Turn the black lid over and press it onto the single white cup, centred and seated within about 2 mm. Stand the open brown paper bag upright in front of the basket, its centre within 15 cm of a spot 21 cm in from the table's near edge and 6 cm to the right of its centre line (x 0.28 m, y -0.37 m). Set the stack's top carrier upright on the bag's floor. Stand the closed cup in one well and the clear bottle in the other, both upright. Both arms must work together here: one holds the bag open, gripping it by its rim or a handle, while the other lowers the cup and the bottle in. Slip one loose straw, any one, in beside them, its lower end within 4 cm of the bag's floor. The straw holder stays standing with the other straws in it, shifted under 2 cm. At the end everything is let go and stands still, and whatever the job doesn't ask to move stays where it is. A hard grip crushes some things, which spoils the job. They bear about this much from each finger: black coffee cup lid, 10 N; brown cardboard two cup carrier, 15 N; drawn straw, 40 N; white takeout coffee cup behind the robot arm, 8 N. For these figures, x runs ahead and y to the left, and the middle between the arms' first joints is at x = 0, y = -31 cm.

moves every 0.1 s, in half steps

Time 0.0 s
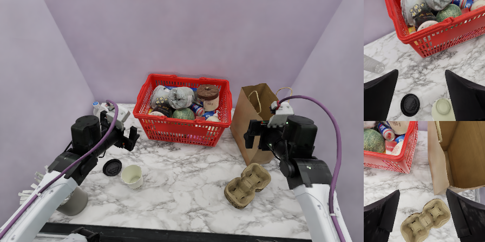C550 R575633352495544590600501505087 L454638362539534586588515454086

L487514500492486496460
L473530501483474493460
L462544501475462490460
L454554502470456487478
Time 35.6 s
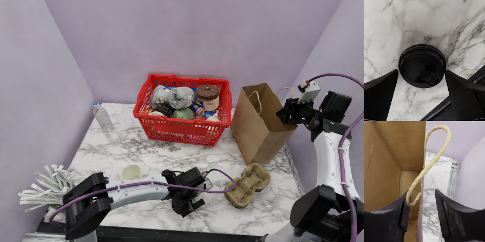C550 R611635383484539591598494520045 L507704314528595514545500411086

R497496492
R497496497
R498494501
R501494502
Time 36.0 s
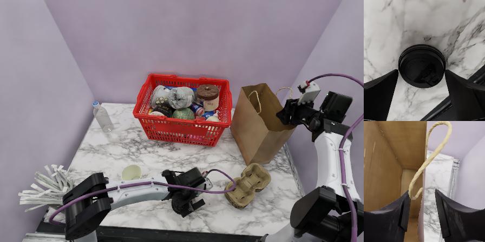C550 R611635381483540590598495520045 L507704314528595514545500411086

R501496502
R501496502
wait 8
R501498502502500499460 L500498500500500500495
R501498502502500499460 L500498500500500500495
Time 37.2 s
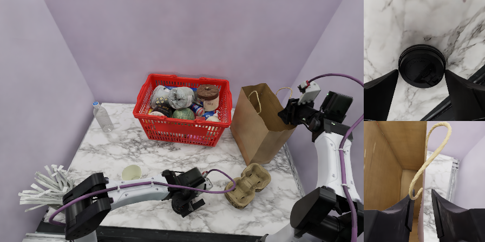C550 R611634382483540590598494520032 L507704314528595514545500411085

R501500502502500499469 L500498500500500500494
L500498500500500500494
L500498500500500500494
hold
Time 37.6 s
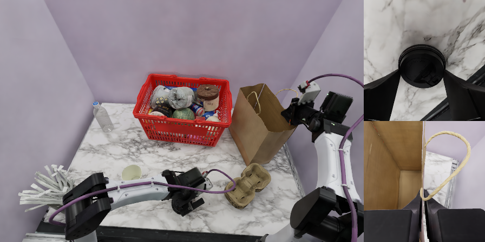C550 R611634382484539591598493521004 L507704314528595514545500411078

hold
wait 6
R500500500498500501517
R500500500498500501517
R500500500498502501515
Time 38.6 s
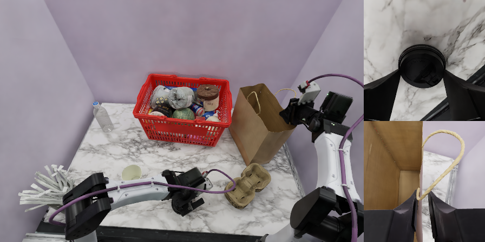C550 R611634382484539591598493521019 L507704314528595514545500411077

hold
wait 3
R499504498
R501508496496500499500
R500506489
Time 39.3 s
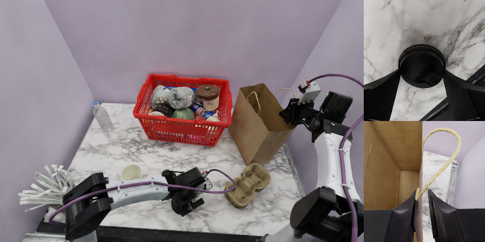C550 R611634382484539591598494520020 L507704313528595514545500411077

R503504484494500500500
R501502485494500500500
R502496482
R505490479497500497500
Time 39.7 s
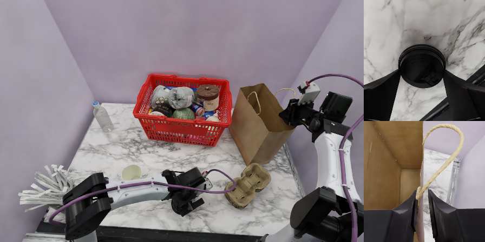C550 R611635381483541590598495520020 L507704313528595514545500411077

R506488481
R505488485
R502488489
R501488491
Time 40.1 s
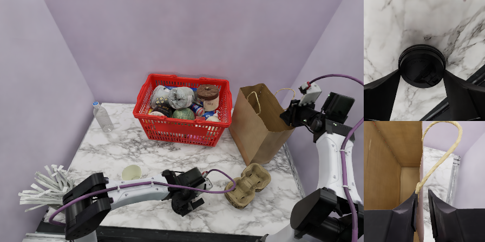C550 R611635380484542589598496520020 L507704313528595514545500411077

R502486493
R502486493
R502486493
R501488496
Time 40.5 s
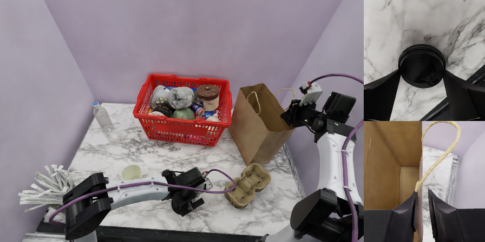C550 R612634379484542589598494520020 L507704313528595514545500411077

R499492498
R498496501
hold
hold
hold
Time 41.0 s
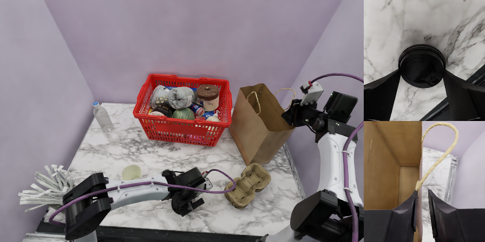C550 R612633378484542590598493520020 L507704313528595514545500411077

R498502501501500502480
R498502501501500502480
R498502501500500500489
hold
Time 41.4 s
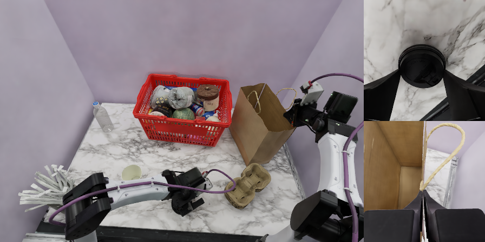C550 R612633378484541590598493520002 L507704313528595514545500411077

hold
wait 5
R499498496497500503499 L485476493496500508500
R497496492493500505499 L467454486493500515500
R497488491491500505499 L462428488495496515500
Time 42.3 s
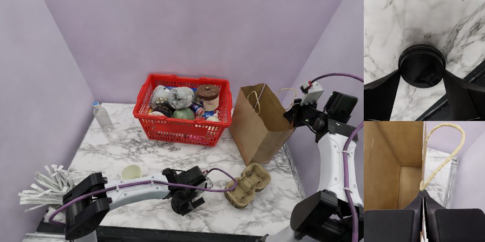C550 R611633378484542589598494520002 L507701313526596513545500411077

R494478489491500505499 L457412492496494512500
R495480493493500505499 L457424494497494510500
R497482497491500505499 L448428504499490509500
R499486498489500506499 L438434511499486509500
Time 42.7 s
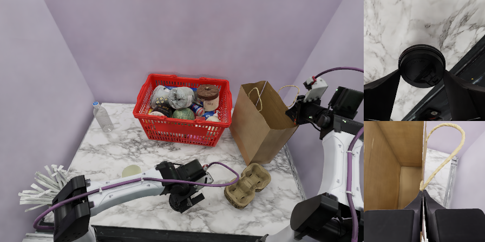C550 R610627376484542589598494520002 L504688313525596514546501411077

R501486502491500505499 L437442514499486509500
R504482505491500505499 L423432529500480506500
R503482508491500505499 L415426537502474506500
R507468513493500505499 L396426543502470506500
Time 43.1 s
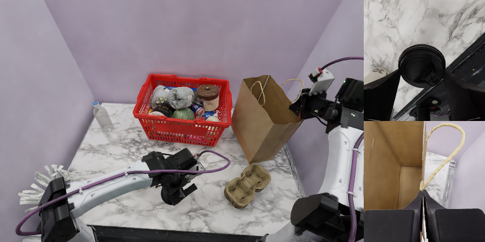C550 R610620376484542589598494520002 L498679317524596517553501415077

R507460514497500503499 L386430543502466506500
R507468514 L387444536500466506500
R507482513495500504499 L392456530498468507500
R506498511493500505499 L409468524496474506500
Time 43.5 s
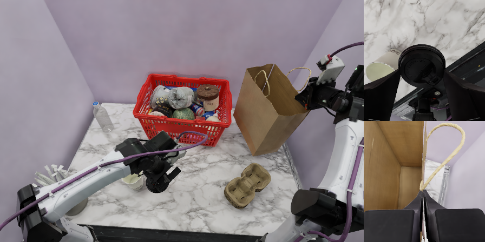C550 R611608378485538591598490520002 L481668325521595524569503427077

R505516509491500505499 L413474525495472504500
R505524509491500505499 L413474529496472501500
R503526509491500505499 L421476528498474501500
R506524511491500505499 L422480530499472498500
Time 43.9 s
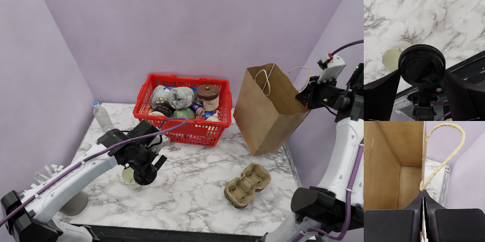C550 R611608377485539591598491520002 L469663331517595527580503440077

R507524513493500505499 L429486527501476497500
R507522513493500505499 L435492525499476496500
R506522511495500504499 L450496516499484498500
R503516508 L462510505496490499500
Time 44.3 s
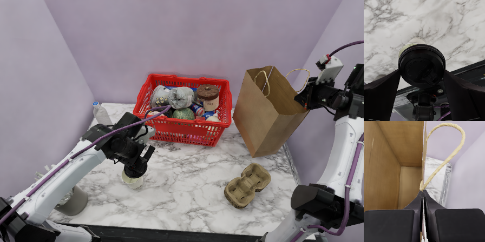C550 R612611379484541590598493520002 L460661336515594532587503452077

L470518498494494500500
L471526497494494500500
L473530495492494501500
L476534494492496501500
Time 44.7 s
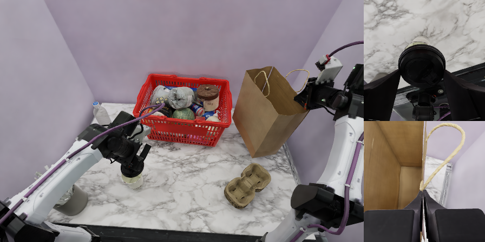C550 R612611379484542590598493520002 L457662337513594532590503456077

L481532494491498499500
L481532494493498498500
L481530494493498498500
L485528493494500500500
